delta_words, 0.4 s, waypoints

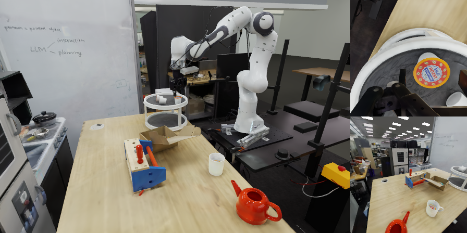R 24 367 1225, 2 100 0, -67 1 -74, 70. Camera 610, 0 39 92, 100 0 0

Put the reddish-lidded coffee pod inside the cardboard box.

R left 5 down 21 away 1 tipleft 1 open 1
